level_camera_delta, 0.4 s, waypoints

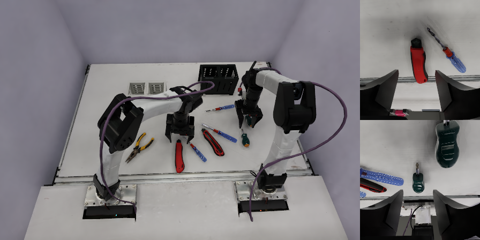R 326 791 470, 0 98 -20, 100 0 0, 55. L 10 789 388, -1 100 -1, 100 1 -6, 67. Camera 858, 1 85 53, 100 -2 0

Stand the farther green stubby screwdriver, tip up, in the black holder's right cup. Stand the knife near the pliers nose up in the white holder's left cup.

R498516501502497500484 L501520498500501500499
